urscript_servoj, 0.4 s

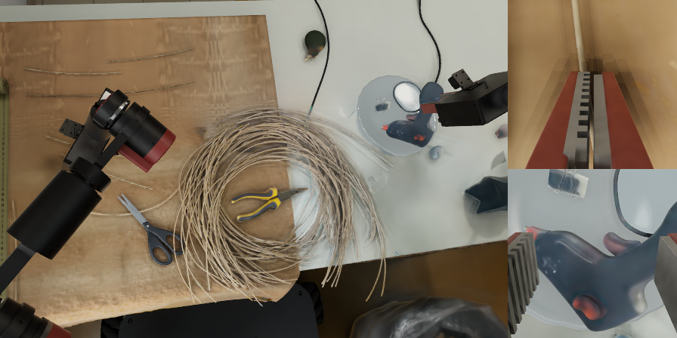R joints 152 -59 -102 -64 40 103 -22, 562 -442 127, 35 13 -93, 37 -93 1, 43. L joints -138 -108 134 -39 -2 91 -101, 571 241 15, 16 31 -94, 87 -49 -1, 1. Camera 292 71 792, 25 -18 -95, -14 -98 15
servoj([2.6566, -1.0359, -1.7887, -1.1159, 0.6968, 1.8012, -0.3830]) # right
rq_move(98) # right
servoj([-2.4128, -1.8795, 2.3312, -0.6839, -0.0362, 1.5868, -1.7672]) # left
rq_move(250) # left

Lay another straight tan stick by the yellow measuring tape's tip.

servoj([2.6493, -1.0389, -1.7909, -1.1164, 0.6957, 1.8003, -0.3793]) # right
rq_move(99) # right
servoj([-2.4169, -1.8685, 2.3287, -0.7545, -0.0407, 1.6514, -1.7600]) # left
rq_move(255) # left
